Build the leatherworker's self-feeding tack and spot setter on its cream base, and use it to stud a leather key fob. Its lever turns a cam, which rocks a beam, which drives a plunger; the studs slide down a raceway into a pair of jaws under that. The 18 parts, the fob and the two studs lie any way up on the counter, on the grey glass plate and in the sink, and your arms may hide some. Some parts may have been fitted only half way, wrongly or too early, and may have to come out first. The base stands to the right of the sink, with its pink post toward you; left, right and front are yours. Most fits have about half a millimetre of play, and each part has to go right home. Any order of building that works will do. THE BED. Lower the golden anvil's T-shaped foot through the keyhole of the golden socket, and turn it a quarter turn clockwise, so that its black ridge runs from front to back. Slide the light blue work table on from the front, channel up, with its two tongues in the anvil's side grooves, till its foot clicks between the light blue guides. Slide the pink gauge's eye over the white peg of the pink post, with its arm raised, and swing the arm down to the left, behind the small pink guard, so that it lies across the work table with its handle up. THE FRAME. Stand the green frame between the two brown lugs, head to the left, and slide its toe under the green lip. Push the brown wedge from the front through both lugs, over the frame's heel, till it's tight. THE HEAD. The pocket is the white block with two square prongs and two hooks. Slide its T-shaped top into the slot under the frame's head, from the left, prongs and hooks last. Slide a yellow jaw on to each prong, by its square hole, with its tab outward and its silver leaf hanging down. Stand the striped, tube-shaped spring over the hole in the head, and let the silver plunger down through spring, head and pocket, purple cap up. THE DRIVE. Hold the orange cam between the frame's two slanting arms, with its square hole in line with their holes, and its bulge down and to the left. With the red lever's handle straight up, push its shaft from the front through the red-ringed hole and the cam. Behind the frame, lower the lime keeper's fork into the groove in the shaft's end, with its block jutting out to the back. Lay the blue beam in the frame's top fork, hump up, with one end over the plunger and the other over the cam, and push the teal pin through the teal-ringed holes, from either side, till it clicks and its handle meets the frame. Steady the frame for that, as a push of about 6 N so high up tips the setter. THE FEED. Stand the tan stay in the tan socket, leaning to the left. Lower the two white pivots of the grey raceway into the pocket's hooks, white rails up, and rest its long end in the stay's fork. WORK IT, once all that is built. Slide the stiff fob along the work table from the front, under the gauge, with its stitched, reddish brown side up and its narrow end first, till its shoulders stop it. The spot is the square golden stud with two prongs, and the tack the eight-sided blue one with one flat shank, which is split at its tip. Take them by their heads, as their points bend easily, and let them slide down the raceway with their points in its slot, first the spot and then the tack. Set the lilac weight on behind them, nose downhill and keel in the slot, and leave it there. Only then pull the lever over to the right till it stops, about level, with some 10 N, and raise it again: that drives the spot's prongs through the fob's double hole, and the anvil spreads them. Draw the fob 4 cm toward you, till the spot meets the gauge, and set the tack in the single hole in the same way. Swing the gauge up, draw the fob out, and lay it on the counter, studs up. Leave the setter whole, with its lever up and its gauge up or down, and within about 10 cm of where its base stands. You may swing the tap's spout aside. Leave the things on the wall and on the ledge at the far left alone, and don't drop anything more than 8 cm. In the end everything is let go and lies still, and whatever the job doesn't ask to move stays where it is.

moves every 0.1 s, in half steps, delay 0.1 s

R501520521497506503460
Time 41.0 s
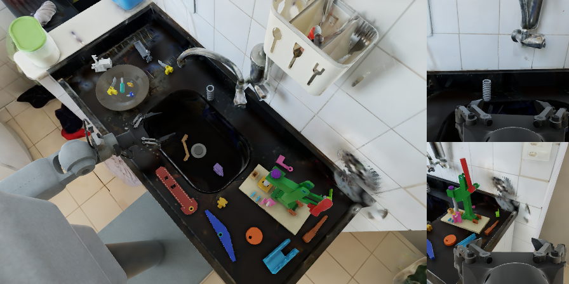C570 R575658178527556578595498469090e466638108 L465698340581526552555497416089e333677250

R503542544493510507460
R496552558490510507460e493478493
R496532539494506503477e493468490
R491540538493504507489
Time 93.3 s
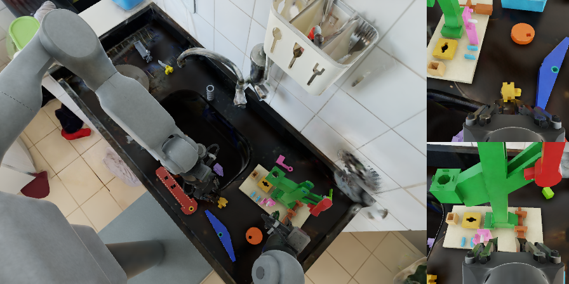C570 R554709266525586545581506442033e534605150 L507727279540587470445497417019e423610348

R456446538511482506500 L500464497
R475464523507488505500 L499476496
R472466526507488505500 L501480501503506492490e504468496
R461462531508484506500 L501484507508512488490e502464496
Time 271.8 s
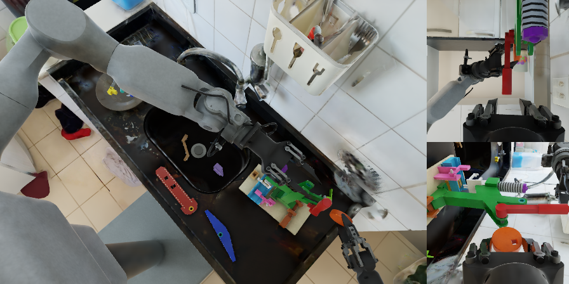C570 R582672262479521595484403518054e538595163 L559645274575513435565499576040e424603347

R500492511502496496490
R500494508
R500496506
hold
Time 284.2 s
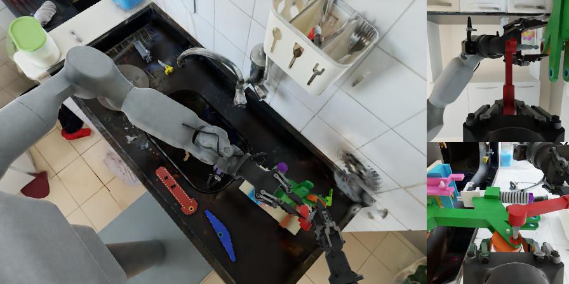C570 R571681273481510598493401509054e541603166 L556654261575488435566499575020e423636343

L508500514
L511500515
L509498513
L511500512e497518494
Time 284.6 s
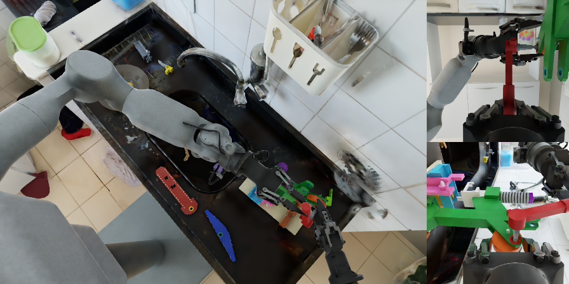C570 R571681273481510598493401509054e541603166 L558654263575488435565499576020e422639343

L510498510e496522493
L507498507
L504498502
L503498500
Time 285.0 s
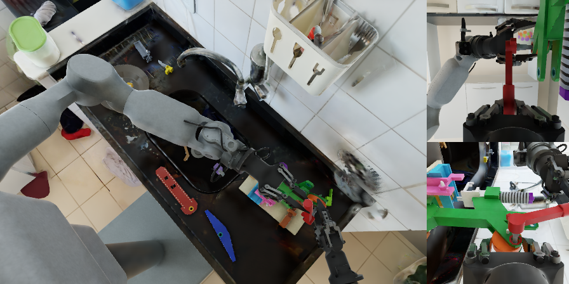C570 R571681273481510598493401509054e541603166 L559654264575488435565499576020e422641342

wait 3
L507498507
L511498512
L511500512
L508498512
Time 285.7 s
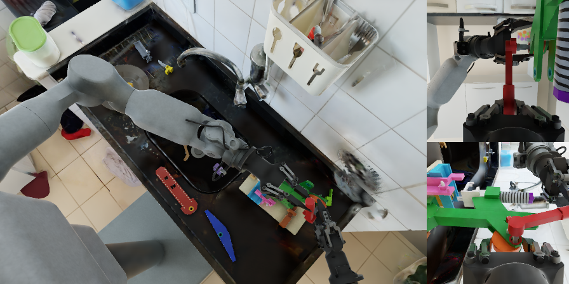C570 R571681273481510598493401509054e541603166 L560654266575488435565499576020e422642341

L508498512
L509498513e500514494
L510498510e499516493
L509498513
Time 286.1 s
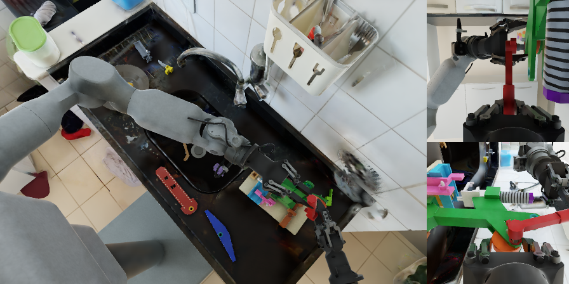C570 R571681273481510598493401509054e541603166 L562654267575489435566499575020e423642341

L507498507
L504498504
L504498504
L503498506
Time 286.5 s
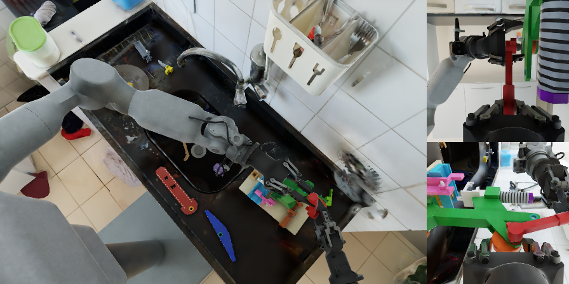C570 R571681273481510598493401509054e541603166 L562654268575488435566499575020e423644340

L501498504
hold
hold
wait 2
R500500500500500500515
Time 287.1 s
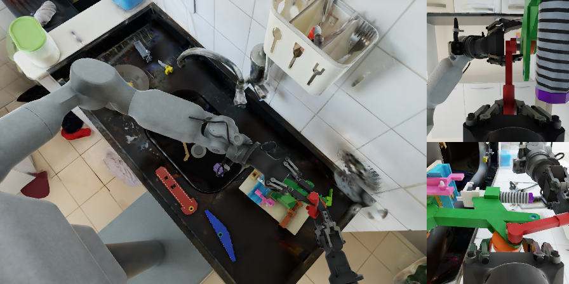C570 R571681273481510598493401508054e541603166 L563654268575488435565499576020e423644340

R500500500500500500515
R500500500500500500513
hold
hold
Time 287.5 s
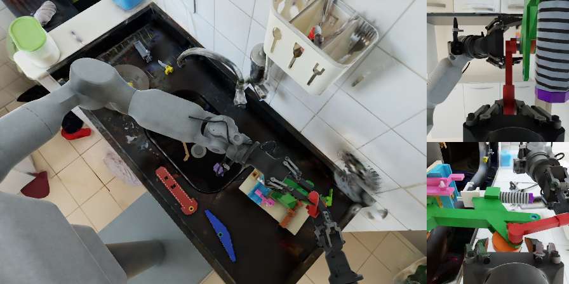C570 R571681273481510598493401509067e541603166 L563654269575488435565499576020e423644340

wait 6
R503498486
R505498473
R513494450
R517492436
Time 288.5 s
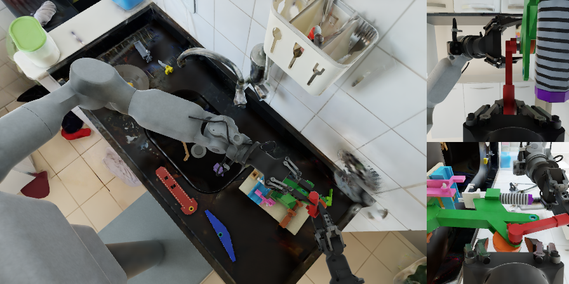C570 R571681269480510597493401509067e540603164 L563654269575488435565499576020e423643341

R520492433 L509498492508502512490
R518494443 L515496486515502519490
R516494452e484506463 L515494486516502518490e511466509
R511496471e488506470 L507498490510500510490e506486503
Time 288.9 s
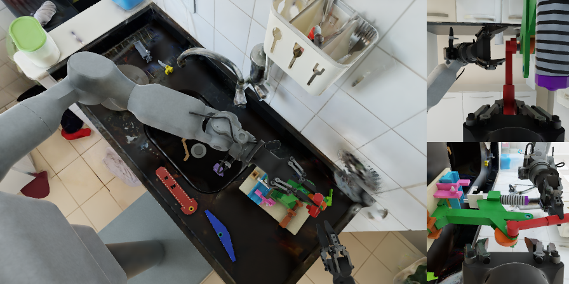C570 R573680258480510597493401509067e538603158 L565653267575499434566500575020e424639342

R509496486 L512496489511500512490
R503500494 L515500486516500518490
L516496485518500516490
L507498490508500509490
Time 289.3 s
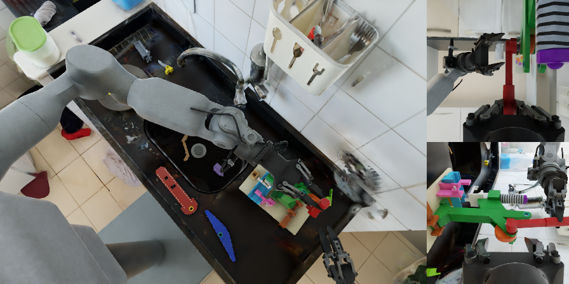C570 R574679255481510598493401509067e537604155 L567653265575513435566499575020e427633342

L506500492507502507490
L507502493508500509490
L510500493510500510490
L509502492510500510490
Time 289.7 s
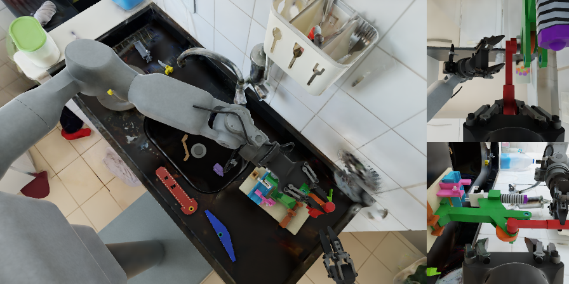C570 R574679255481510598493401509067e537604155 L569653263573522436566499575020e430628342

L510500493510500510490
L509502495508500509490
L506502497
hold
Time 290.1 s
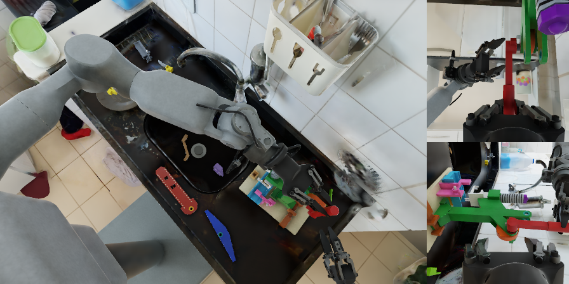C570 R574679255481510598493401509067e537604155 L570653262572530437566499575020e432624341

hold
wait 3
L503500503
L504500507
L505500509
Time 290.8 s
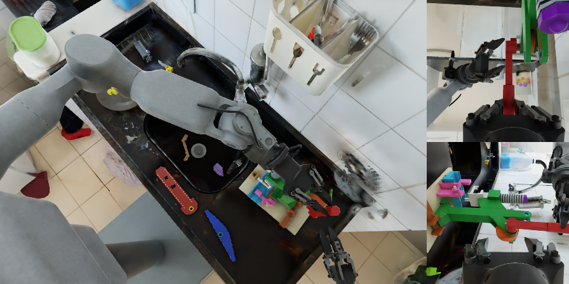C570 R574679255481510598493401509067e537604155 L570653262572530437566499575020e433624341

L507500510
L508500509
L508500512
L508500512
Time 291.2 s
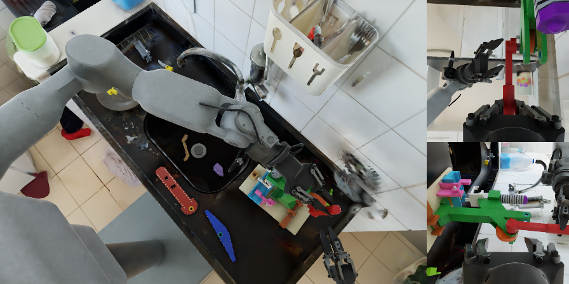C570 R574679255481510598493401509067e537604155 L571653263571530436567499574020e434624341

L505500512
L503500506
L499500501
hold
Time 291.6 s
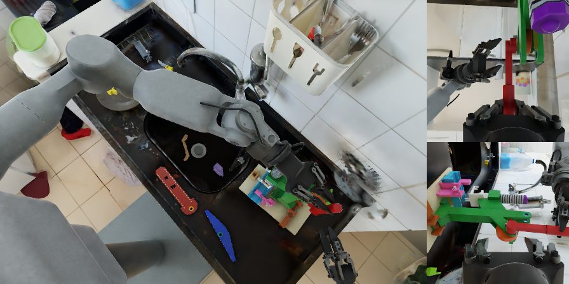C570 R574679255481510598493401509067e537604155 L572653263571530437566499575020e434624340

hold
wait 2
L500500503500500500515
L500500503500500500515
L500500503500500500513
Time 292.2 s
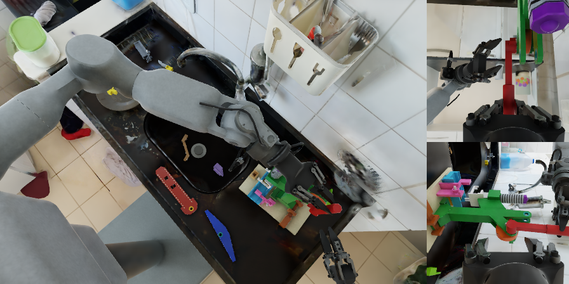C570 R574679255481510598493401509067e537604155 L572653263572530437566499575025e434624341

hold
hold
hold
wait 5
R508514509496500484468 L490496507
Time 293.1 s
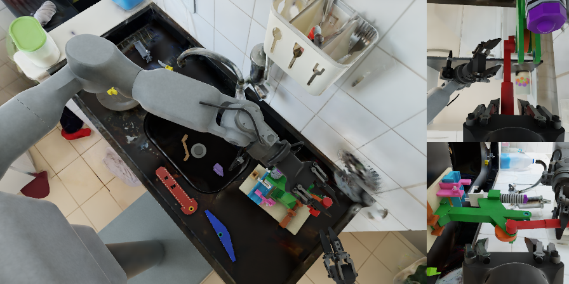C570 R574679255481510598493401509067e537604155 L572653264572530437566499575033e433623341

R518528516491498470468 L480492516
R522534521489496464477 L465484530
R522534521490496463494 L455478537
R521534519491496464500 L469484523
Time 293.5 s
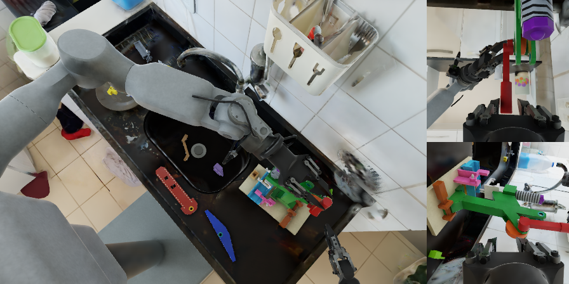C570 R578685257483519597473405514036e538603157 L567652269572530437566499575033e429623344

R519536521490496466500 L487492501
R520536522490496466500 L496496490
R520534522490496466500e504502510 L499498496
R522536521490496463500e503502509 L500498497
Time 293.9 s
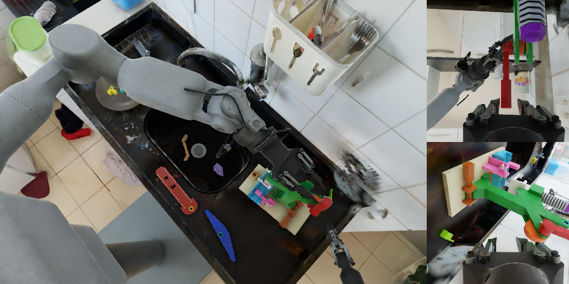C570 R582692261487530595449416519036e539603161 L564650271572530437566499575033e425622346

R522532521491498464500 L500498497
R519536521490496466500 L500498497
R516534523490496466500
R518536522490496466500
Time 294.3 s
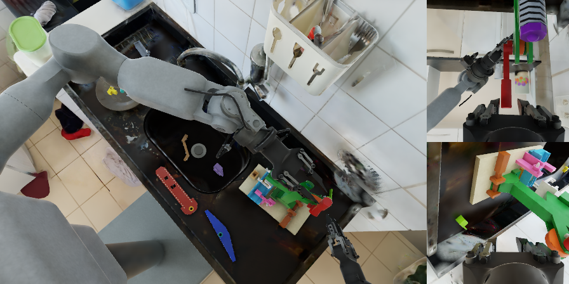C570 R588699264494539592429434523036e540603163 L564650271572530437566499575033e425622346

R515536519490496466500
R516536520490496466500
R515538522490496466500
R515538522490496466500
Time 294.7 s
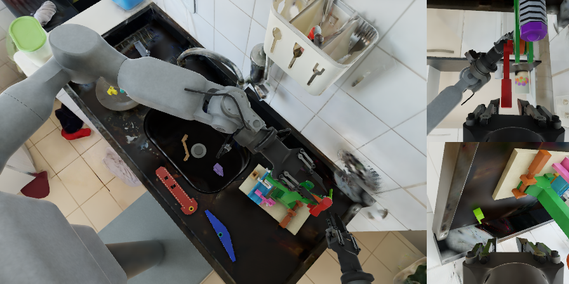C570 R593706268504545589414456526036e541603167 L564650270572530437566499575033e425622346

R513540520490496466500
R512536519490496468500
R509532516491496476500
R507526513495496480500
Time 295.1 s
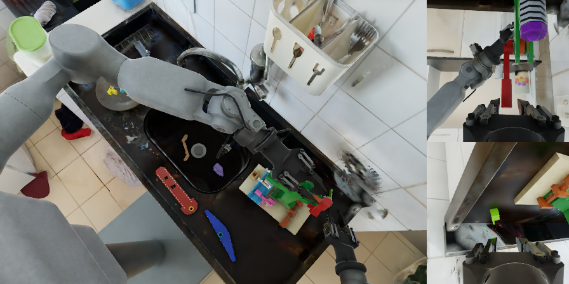C570 R597713271513549586406480526036e542603173 L564650270572530437566499575033e425622346

R503518509496498487500
R501516504495498491500
R504512507496498490500e500510497
R505510509498498489500e499514493
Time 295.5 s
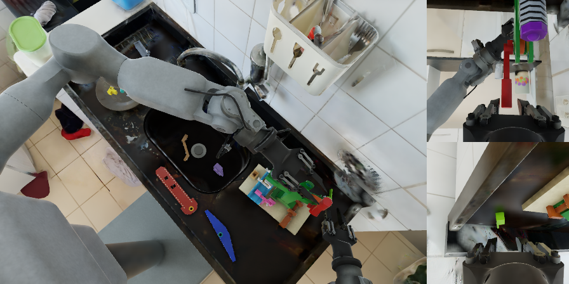C570 R598717272517550585404490525036e543604176 L564650270572530437566499575033e425622346

R508508506499500490500
R508510503497500491500
R505510506497500491500
R504510507497500491500e499510496
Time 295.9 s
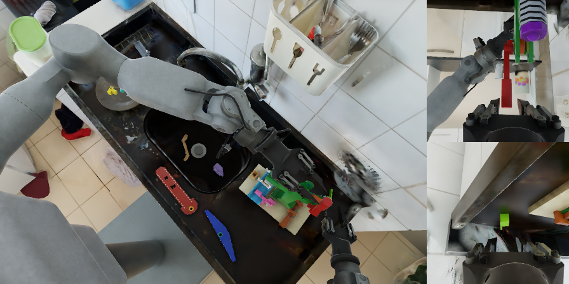C570 R600718273520550584403497525036e543606176 L564650270572530437566499575033e425622346

R498508504e500510492
hold
hold
hold
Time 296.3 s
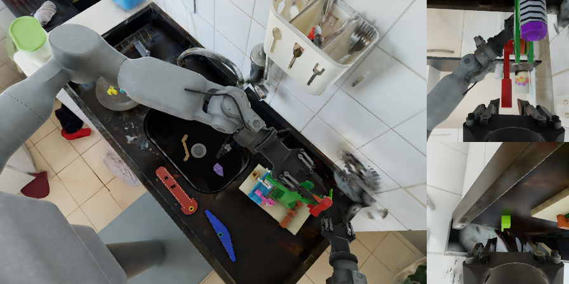C570 R600719274521550584403500525036e543607176 L564650270572530437566499575033e425622346

hold
R501520507
R502538514499500501500
R499540514
R501528518497498503500
R502522520e500526508
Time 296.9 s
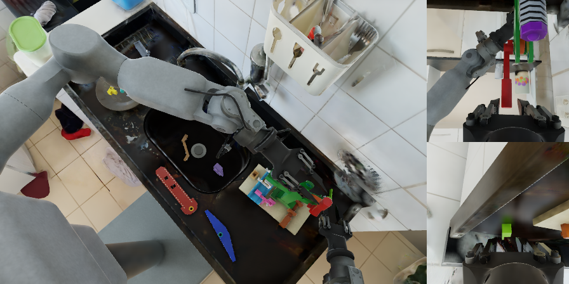C570 R600725276521551583403499525036e544611179 L564650270572530437566499575033e425622346

R503518521e498526504
R504514516
R504514510
R501510513
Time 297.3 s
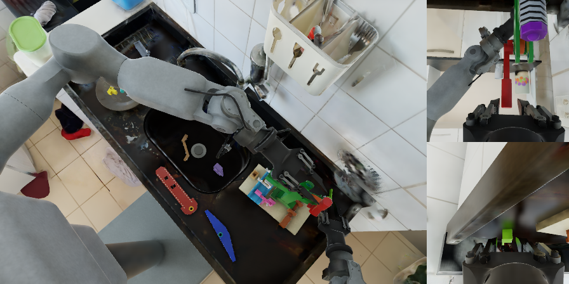C570 R601728279521552583403499525036e544615181 L564650270572530437566499575033e425622346

R500506508
R500504508
R502504511e499512496
R502506514e499514496
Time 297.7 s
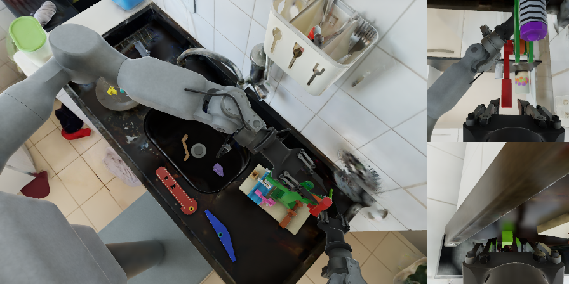C570 R601730280520552583403499524036e544617182 L564650270572530437566499575033e425622346

R504504507
R503504500
hold
hold
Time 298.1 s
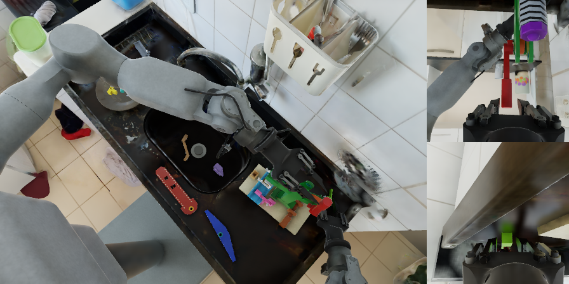C570 R602731282520552583403499525036e544619182 L564650270572530437566499575033e425622346

hold
hold
hold
R500498503
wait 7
R500500500500500500464
R500500500500500500464
R500500500500500500475
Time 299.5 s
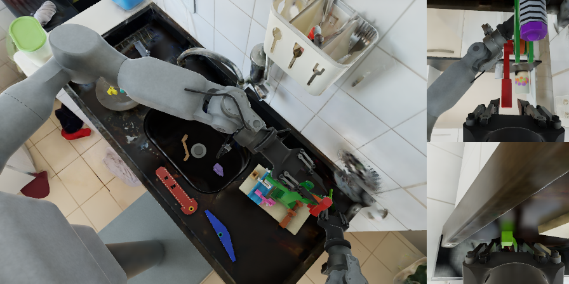C570 R602730282521552583403499525021e544619182 L564650270572530437566499575033e425622346

R500500500500500500483
R500500500500500500483
R500500500500500500483
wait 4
R500496500 L474502516507504499500
R500490500 L449502533514508501500
R501486499 L439504546517508501500
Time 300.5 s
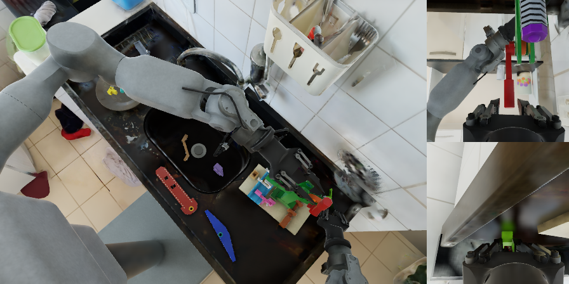C570 R601730282520552583403499524017e544618182 L561650272570532436568497573033e423620347

R504476496 L438504542518508499500
R503466497 L436506537518508499500
R504460499 L438504539517508501500
R489464485498508507490 L434504534517508501500
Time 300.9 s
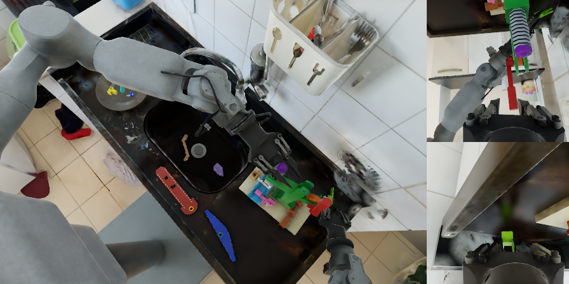C570 R601725283520552583403499524017e544614179 L548651280567540437572487568033e412614352

R474470469495516515490 L432506533517508501500
R463470466495518518490e486462429 L431506529517508501500
R477468469495518518490e484470436 L430506524517508501500
R488466473498518518490 L427504518515508502500
